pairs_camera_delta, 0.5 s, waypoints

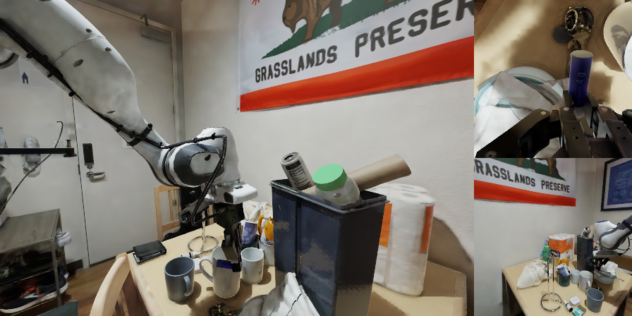R 0 270 486, 14 99 2, 16 -4 99, 18. Camera 481, 0 -99 -12

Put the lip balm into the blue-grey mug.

position x=-139 y=-14 z=+53 rotation rx=-0.3 ry=+23.5 rz=-6.2 grip=-18
